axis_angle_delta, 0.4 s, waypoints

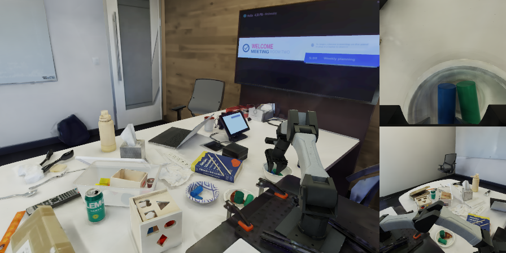R 302 -430 43, 28 -7 -96, -67 -73 -14, 38. Camera -100 571 642, 67 -65 -34, -69 -72 3

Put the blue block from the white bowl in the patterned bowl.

position: 1.2 -0.9 -1.7; rotation: -0.88 -0.47 0.05 2.0; gripper: 3.8
